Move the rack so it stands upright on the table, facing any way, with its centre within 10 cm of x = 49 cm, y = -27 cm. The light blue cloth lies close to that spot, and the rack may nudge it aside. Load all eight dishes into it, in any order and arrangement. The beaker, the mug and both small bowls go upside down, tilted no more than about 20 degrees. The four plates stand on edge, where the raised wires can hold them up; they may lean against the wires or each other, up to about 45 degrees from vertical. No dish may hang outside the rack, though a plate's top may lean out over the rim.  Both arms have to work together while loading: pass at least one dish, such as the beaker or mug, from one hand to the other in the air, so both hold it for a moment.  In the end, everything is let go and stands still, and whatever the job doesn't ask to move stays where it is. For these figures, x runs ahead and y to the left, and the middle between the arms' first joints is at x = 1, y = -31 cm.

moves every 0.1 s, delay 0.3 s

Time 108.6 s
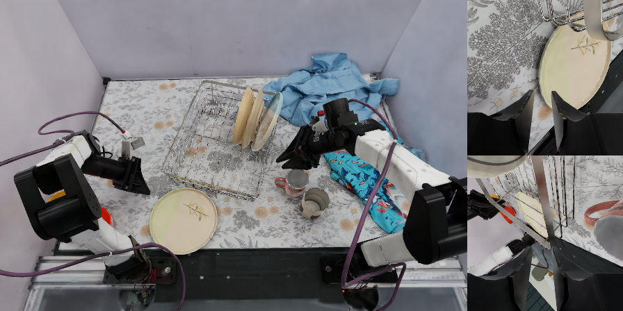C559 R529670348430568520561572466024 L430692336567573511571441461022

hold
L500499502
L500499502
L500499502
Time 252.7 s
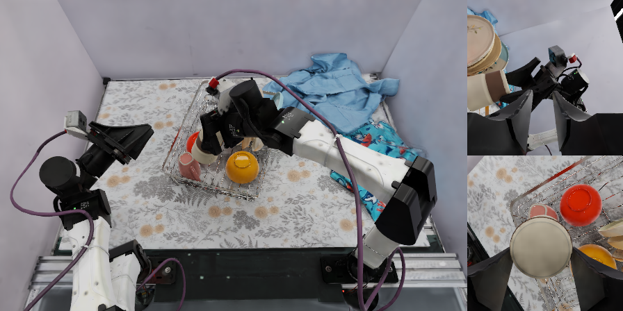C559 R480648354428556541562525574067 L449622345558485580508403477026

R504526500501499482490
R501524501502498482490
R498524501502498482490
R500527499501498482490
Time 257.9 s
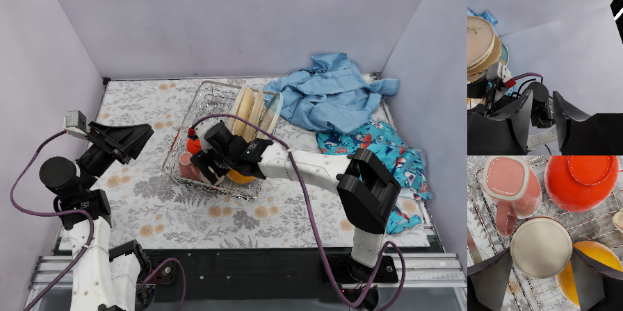C559 R478682353444570544561498580067 L449622345557485581508403476026

hold
hold
R501499500500500500515 L496500485
R501500500500500500515 L492500471
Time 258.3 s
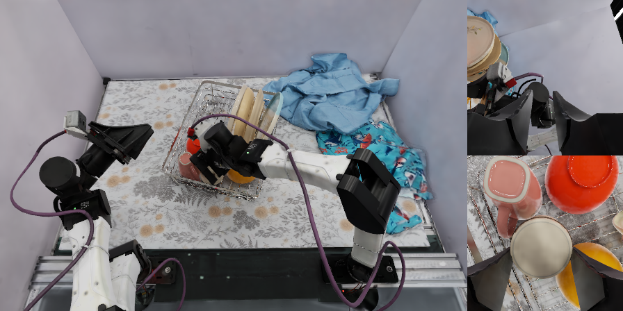C559 R477682353444570545560498580067 L449622345557485581508403476026

R501500500500500500514 L490500464
L497497470
R502501499 L504497482499505500500
R502488499 L505500493497506499500
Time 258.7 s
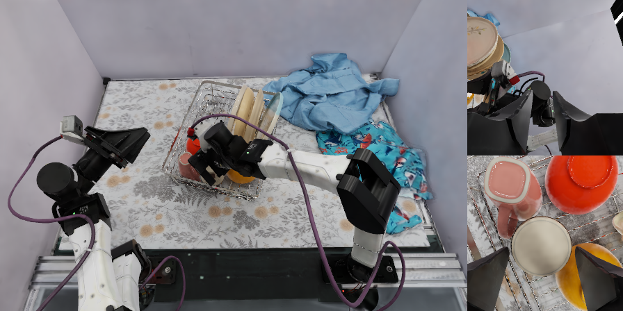C559 R477682353443569545560498580080 L446623342555485583509403477026

R502474499 L504500497498504499500
R503459499500501499500 L503499498498503499500
R503444499501502500500 L502499499
R503447499
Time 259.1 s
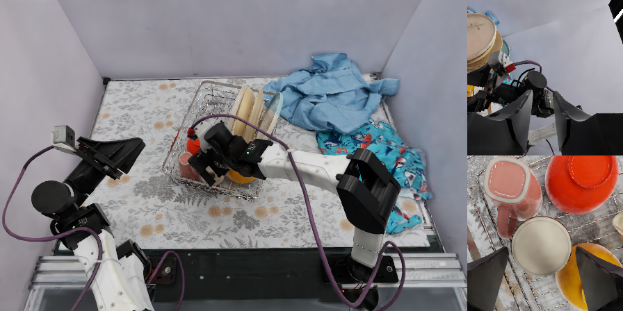C559 R477682353444570545560498580081 L445622336556485582510404475026

R519457497500506499500
R535469495499510497500 L500498500
R546474495498513496500 L500498500
R538479496499511497500 L500497500
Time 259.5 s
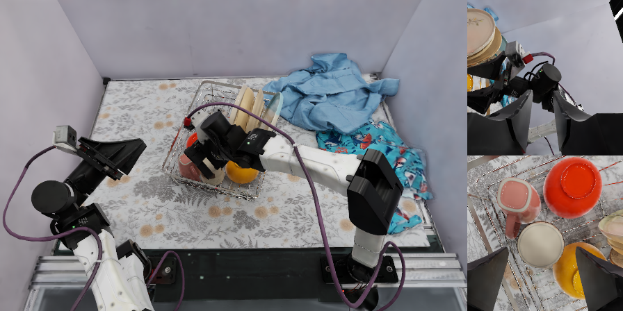C559 R477669354444568547562497579081 L446622335557486581509403477026

R543487498499511497500 L500497500
R548497501498512497500 L500497500
R557502502497513496500 L500497499
R547499503498511497500 L500497499
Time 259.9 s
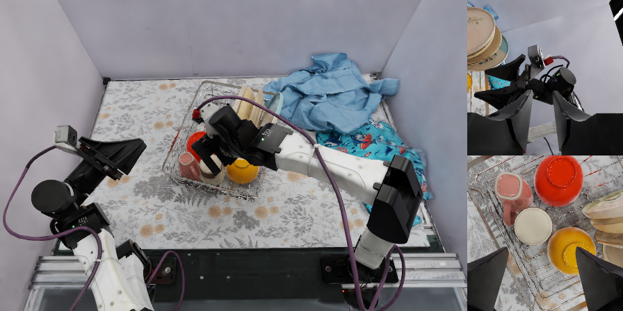C559 R484662352447568551567496574081 L446623335557486581508403477026

R545496504499510498500 L500497499
R545498504499510499500 L500498500
R552504504498511498500 L500498500
R543502504498510498500
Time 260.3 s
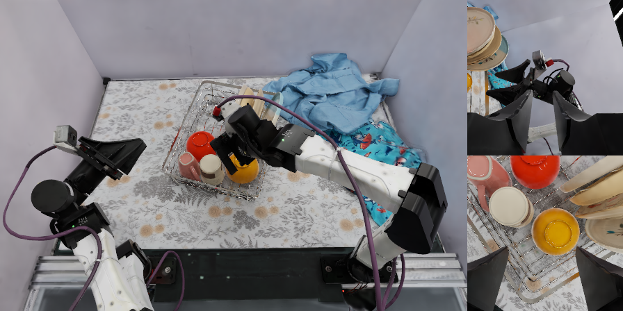C559 R498661352454569556574495567081 L446622335557486581508403477026

R542501505498510499500
R543504506498510499500
R551510507497511499500
R541507506498509499500
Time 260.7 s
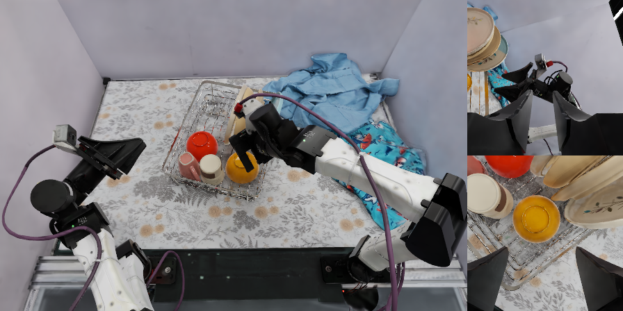C559 R509661354459569560579494561081 L446622335557486581508403477026

R537506507499508501500
R535508507499507501500
R541511510498508501500
R534507510499507502500
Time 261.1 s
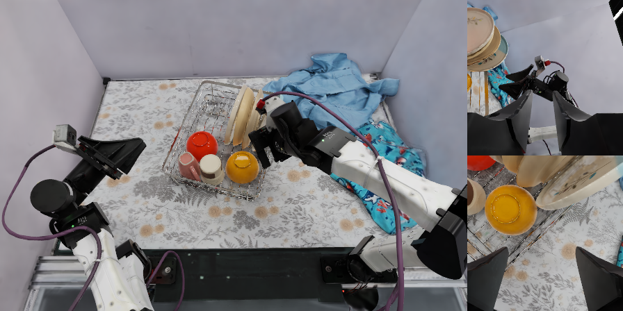C559 R523663356467570563586494551081 L446622335557486581508403477026

R526504510500504502500
R520503508501502502500
R519504508501502502500
R518503507
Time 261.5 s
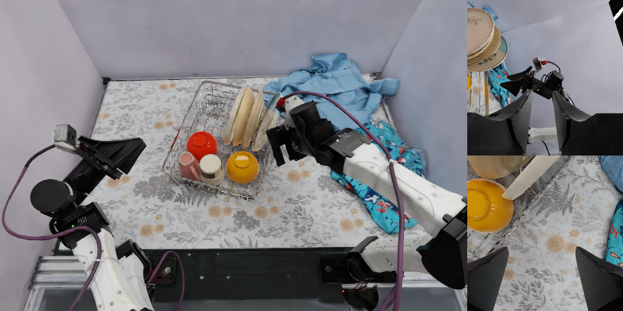C559 R535667359473571565591496541081 L446622335557486581508403477026

R514501506501501501500
R511500505
R509500505501500501500
R509501504
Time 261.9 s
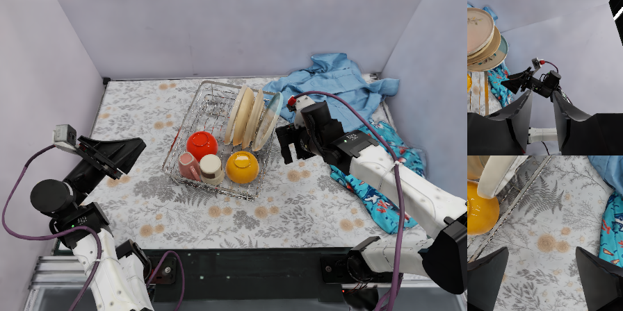C559 R541668361475571566593497538081 L446622335557486581508403477026

R510501504500500501500
R510501504500500501500
R507500503
R504500502
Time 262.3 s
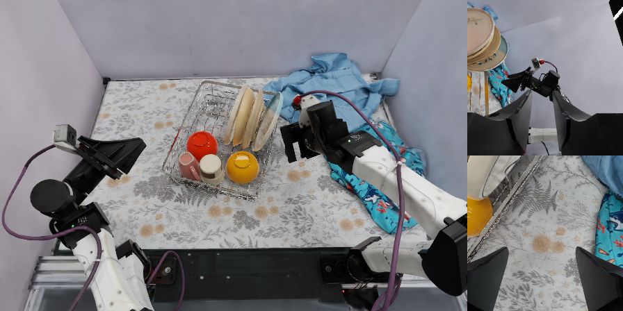C559 R544669362476570567593497536081 L446622335557486581508403477026

R502499501
R501498500
R502499500
R502499500
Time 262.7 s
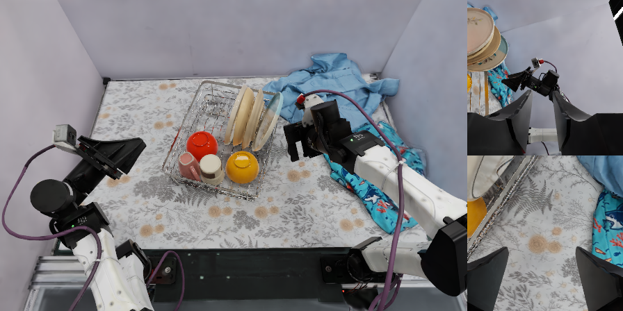C559 R546670363477570567594497535081 L446622335557486581508403477026

R502499500
hold
hold
hold
hold
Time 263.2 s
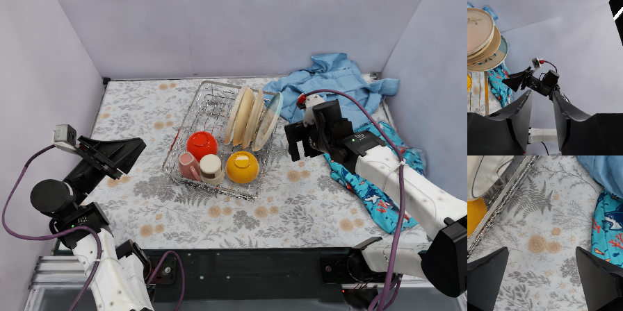C559 R546669363476570567593498535081 L446622335557486581508403477026

hold
hold
hold
hold
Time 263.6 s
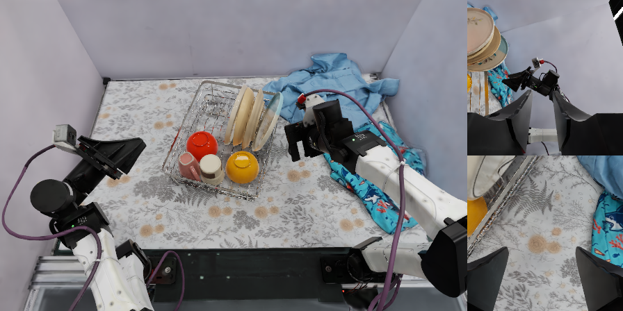C559 R546669363476570567593498536081 L446622335557486581508403477026

hold
hold
hold
hold
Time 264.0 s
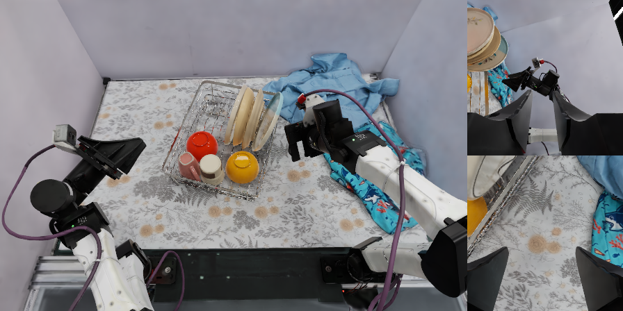C559 R546669363476570567593498536081 L446622335557486581509403477026

hold
hold
hold
hold
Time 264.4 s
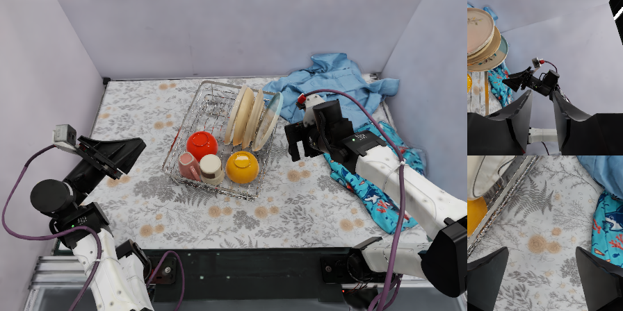C559 R546669363476570567593498536081 L446622335557486581509403477026

done
